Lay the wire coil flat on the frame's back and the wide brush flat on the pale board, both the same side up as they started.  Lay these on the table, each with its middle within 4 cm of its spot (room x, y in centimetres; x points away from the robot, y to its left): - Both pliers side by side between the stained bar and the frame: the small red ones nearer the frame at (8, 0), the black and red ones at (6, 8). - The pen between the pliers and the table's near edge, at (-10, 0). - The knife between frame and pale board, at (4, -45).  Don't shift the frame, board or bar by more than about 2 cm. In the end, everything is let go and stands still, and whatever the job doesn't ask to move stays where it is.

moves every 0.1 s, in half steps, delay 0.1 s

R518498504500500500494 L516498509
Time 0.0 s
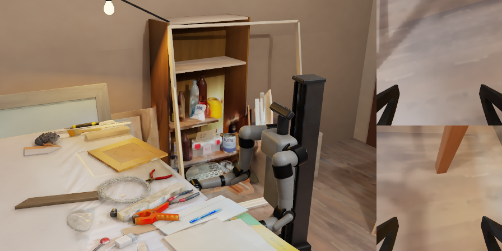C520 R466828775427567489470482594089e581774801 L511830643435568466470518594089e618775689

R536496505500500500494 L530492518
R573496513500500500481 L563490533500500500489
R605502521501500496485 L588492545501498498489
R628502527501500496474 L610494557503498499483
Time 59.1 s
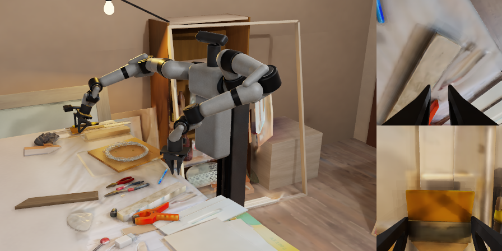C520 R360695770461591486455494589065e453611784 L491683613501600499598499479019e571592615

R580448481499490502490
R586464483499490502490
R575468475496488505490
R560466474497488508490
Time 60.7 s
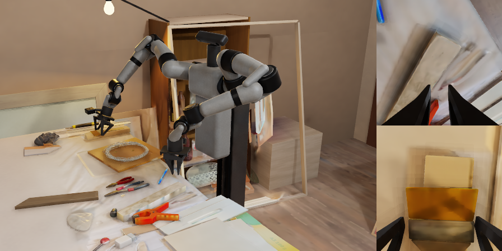C520 R389699762466591478445500583076e460589785 L491683613501600499598499479019e571592615

R481480499501500506500
R483480500501500506500
R487484501
R490488500
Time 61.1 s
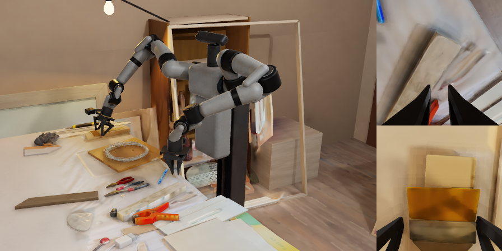C520 R389699762466591478445500583077e460589785 L491683613501600499598499479019e571592615

R492490501
R496494502
R499496502
hold
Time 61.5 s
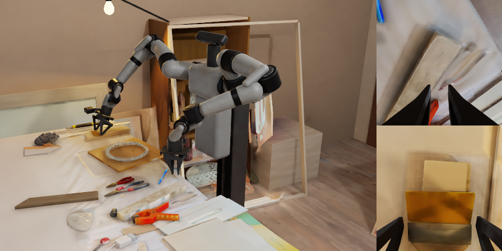C520 R388698762465591478445499583077e461589785 L491683613501600499598499479019e571592615

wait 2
R500486500
R500472500
R494448508
R492432514497500498500
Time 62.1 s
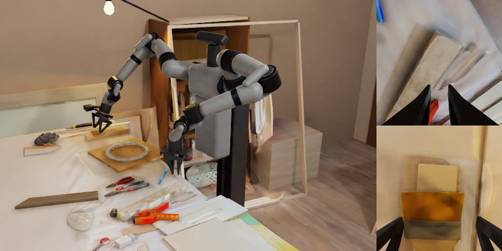C520 R386692764463591480446496584077e462586785 L491683613501600499598499479019e571592615

R469452554487502493488
R446478592481506489488
R438502620482508487482
R448516606482506484490
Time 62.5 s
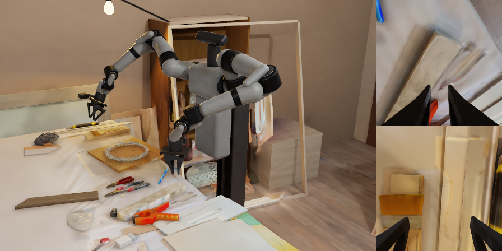C520 R377684777465590474448505585063e462586785 L491683613501600499598499479019e572592615

R455526593483504485489
R461534585487504488495
R479542559491502491500
R497550538493502493500
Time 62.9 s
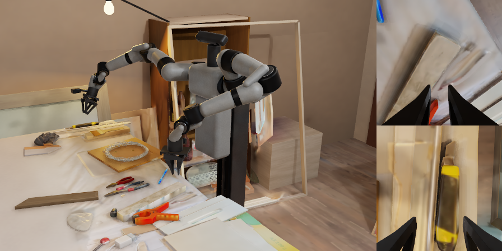C520 R364684797468589468451514586049e455601785 L491683613501600499598499479019e572592615

R507538510496500492500
R510522497496500495500
R509508494
R504500495
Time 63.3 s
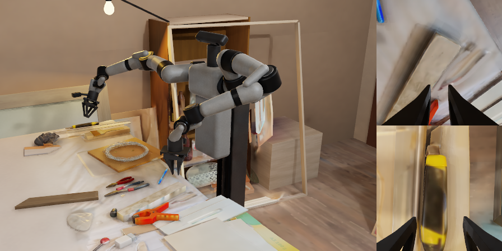C520 R365690801471590467453516587049e454610786 L491683613501600499598499479019e571592615

R502500494
R500500493
R502500494
R501500496
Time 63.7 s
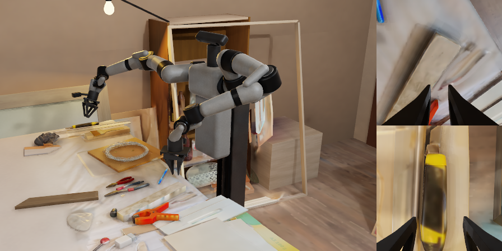C520 R365690801471590467453516587049e454610786 L491683613501600499598499479019e571592615

hold
hold
hold
hold
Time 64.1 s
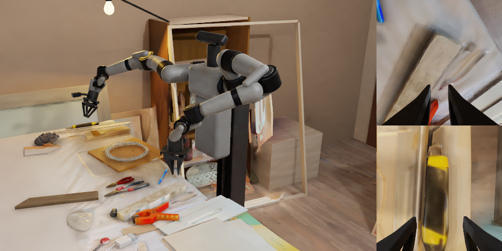C520 R365690800471589466452517586049e453611786 L491683613501600499598499479019e571592615

R497514493500504500500
R493530485500508500500
R489542485500508500500
R487544488
R489538492
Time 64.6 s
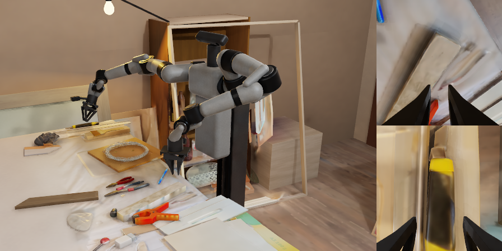C520 R363696797470589466454518587049e453616786 L491683613501600499598499479019e571592615

R493528490
R494514488
R493508493
R497508498
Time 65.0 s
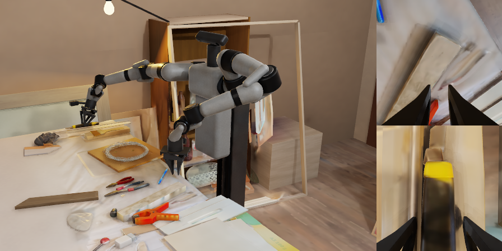C520 R361701796470589467455517588049e452623784 L491683613501600499598499479019e571592615

R500510497
R501506498498502499460
R503506500500502497460
R503504502501502498464
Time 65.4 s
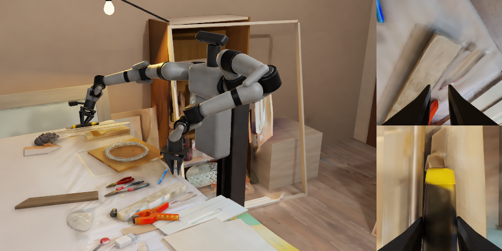C520 R360701795469589466455517588035e452624783 L491683613501600499598499479019e571592615

R503504502500502500466
R505504504501502498466
R504504505503500500466
R502504504
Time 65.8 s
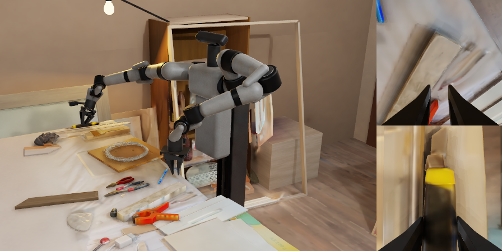C520 R361701795469589466456519588035e452624783 L491683613501600499598499479019e571592615

R502504504
R503504502
hold
R502502504
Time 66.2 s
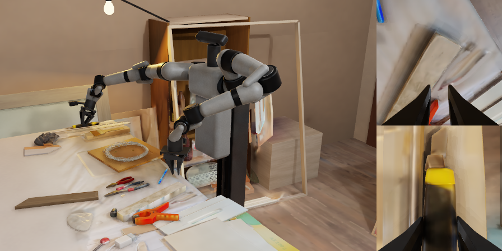C520 R361701795469589466456518588035e452624783 L491683613501600499598499479019e571592615

R503504502
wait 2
R503504502
R503488502
R503474502
R500440503
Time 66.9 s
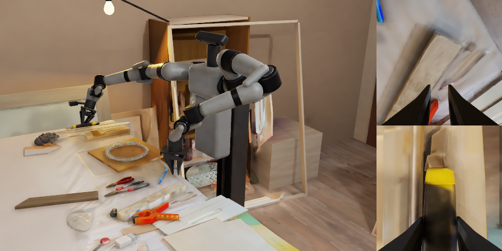C520 R361701795470589466456518588035e452622784 L491683613501600499598499479019e571592615

R493402503
R508384476
R529384449503494507490
R558420423503490507490
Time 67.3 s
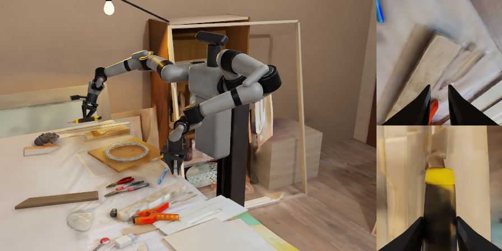C520 R367691792473590466456520588035e454607786 L491683613501600499598499479019e571592615

R564442408501488508490
R570458390497488508490
R572466389497488508490
R572468394497488508490
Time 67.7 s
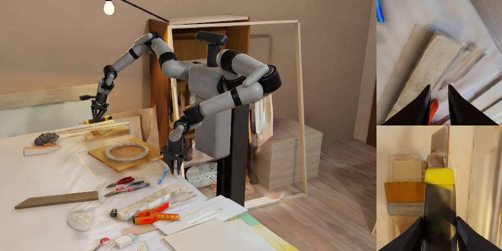C520 R385687774476591466450519584035e462585785 L491683613501600499598499479019e571592615

R572470394497488508490
R573474395497490508490
R578478396498490506490
R552504421496492505490
